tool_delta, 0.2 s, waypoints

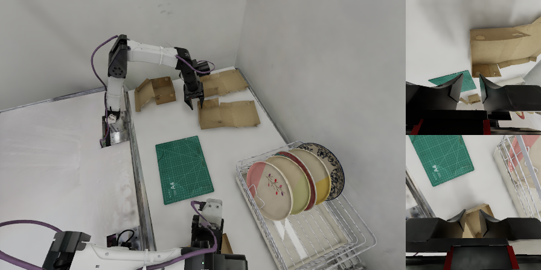R 14 667 67, 10 73 68, 99 -1 -13, 35. L -31 717 632, 17 99 0, 98 -17 7, 44. Camera 825, 0 84 54, 100 0 0

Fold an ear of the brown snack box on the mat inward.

R500500500500500500501 L500500503500500500501
